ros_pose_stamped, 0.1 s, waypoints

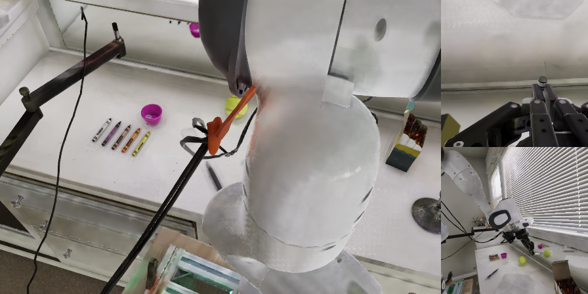R 507 53 165, 39 3 -92, -7 100 0, 7. Camera -219 -1 846, 56 24 -79, 40 -92 0
pose: {position: {x: 0.5070, y: 0.0527, z: 0.1655}, orientation: {x: -0.035, y: 0.979, z: 0.007, w: 0.199}}
gripper: {position: 0.0075}

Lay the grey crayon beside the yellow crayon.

pose: {position: {x: 0.4702, y: 0.0910, z: 0.1870}, orientation: {x: -0.031, y: 0.976, z: 0.008, w: 0.215}}
gripper: {position: 0.0000}
